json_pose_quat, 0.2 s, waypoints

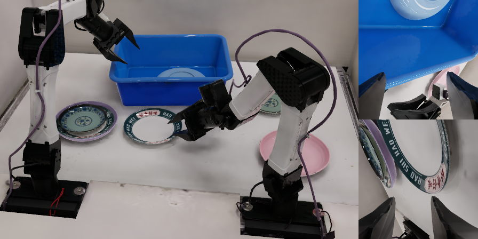R 239 -8 69, 54 61 -57, -38 -43 -82, 34. L 450 170 182, 42 -50 -76, 43 -63 65, 61. Camera -804 -146 891, 79 10 -60, 12 -99 0
{"right": {"position": [0.239, -0.008, 0.069], "rotation": [0.433, -0.829, 0.314, -0.164], "gripper": 0.034}, "left": {"position": [0.450, 0.170, 0.182], "rotation": [0.323, 0.892, 0.288, 0.132], "gripper": 0.061}}

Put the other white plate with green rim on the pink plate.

{"right": {"position": [0.236, -0.010, 0.063], "rotation": [0.429, -0.833, 0.310, -0.163], "gripper": 0.035}, "left": {"position": [0.450, 0.170, 0.183], "rotation": [0.320, 0.893, 0.286, 0.135], "gripper": 0.060}}
